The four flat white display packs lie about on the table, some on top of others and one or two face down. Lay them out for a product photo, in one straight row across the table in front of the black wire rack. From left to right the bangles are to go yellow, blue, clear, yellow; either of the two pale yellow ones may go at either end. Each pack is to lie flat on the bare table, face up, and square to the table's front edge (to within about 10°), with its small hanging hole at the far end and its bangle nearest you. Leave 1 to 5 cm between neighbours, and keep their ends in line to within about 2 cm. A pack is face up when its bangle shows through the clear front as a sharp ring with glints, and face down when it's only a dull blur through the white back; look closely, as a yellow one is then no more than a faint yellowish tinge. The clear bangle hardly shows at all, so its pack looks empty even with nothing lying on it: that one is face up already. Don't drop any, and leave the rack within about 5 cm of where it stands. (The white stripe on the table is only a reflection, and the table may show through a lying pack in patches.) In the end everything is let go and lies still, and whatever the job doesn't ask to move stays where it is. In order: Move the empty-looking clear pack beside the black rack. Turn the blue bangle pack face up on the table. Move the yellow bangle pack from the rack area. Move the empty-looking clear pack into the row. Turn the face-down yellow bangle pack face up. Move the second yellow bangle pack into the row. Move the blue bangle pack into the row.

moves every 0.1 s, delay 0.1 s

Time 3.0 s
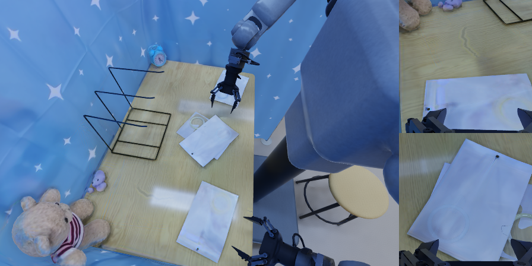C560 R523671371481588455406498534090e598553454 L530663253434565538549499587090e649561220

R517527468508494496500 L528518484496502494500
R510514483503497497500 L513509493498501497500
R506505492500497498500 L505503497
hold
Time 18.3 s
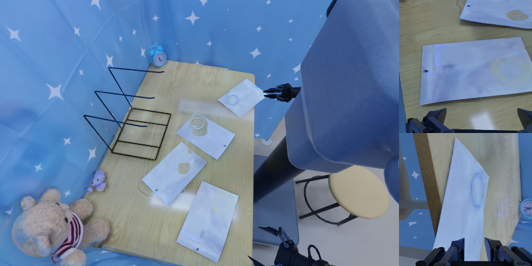C560 R582678409417542536462409518027e678561376 L540669248440572537551499586090e650555219

R510509498503499505500
R503506498
R499501498
hold
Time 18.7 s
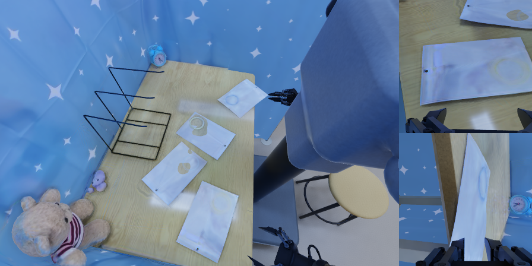C560 R587681409414535538468406514027e676568377 L540669248440572537551499586090e650555219

hold
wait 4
R497508501
R493516502
R487521504
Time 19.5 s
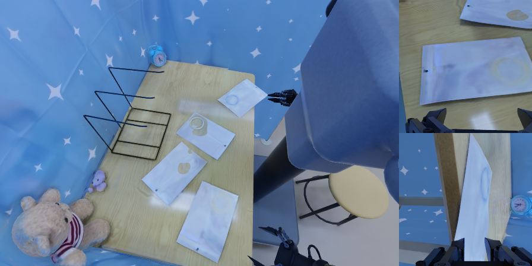C560 R586683409414535538468406514027e676570377 L540669248440572537551499586090e650555219

R484522505
R481513507
R479504508e496510510
R484492508e499498511
